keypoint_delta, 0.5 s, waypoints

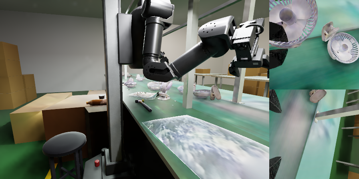R 526 54 581, 64 58 50, 62 0 -79, 92. L 401 51 1478, 52 83 -21, -85 53 0, 14. Camera 264, 0 18 98, 100 1 0

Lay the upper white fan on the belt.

L536556498459516529437540519
